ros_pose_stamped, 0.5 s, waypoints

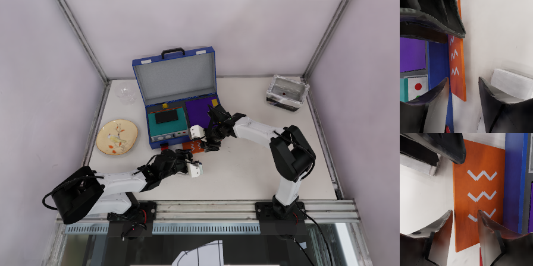R 266 0 73, -7 67 -74, 97 21 9, 31. L 222 64 72, 53 -72 -45, -72 -11 -68, 37. Camera -179 -3 962, 50 3 -86, 0 -100 -3
right_pose: {position: {x: 0.2664, y: -0.0004, z: 0.0731}, orientation: {x: -0.572, y: -0.738, z: -0.257, w: 0.250}}
right_gripper: {position: 0.0308}
left_pose: {position: {x: 0.2218, y: 0.0644, z: 0.0723}, orientation: {x: 0.530, y: -0.666, z: 0.525, w: 0.017}}
left_gripper: {position: 0.0370}

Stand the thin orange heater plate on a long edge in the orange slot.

right_pose: {position: {x: 0.2666, y: -0.0003, z: 0.0731}, orientation: {x: -0.572, y: -0.737, z: -0.258, w: 0.250}}
right_gripper: {position: 0.0302}
left_pose: {position: {x: 0.2262, y: 0.0629, z: 0.0805}, orientation: {x: 0.530, y: -0.653, z: 0.541, w: 0.014}}
left_gripper: {position: 0.0363}
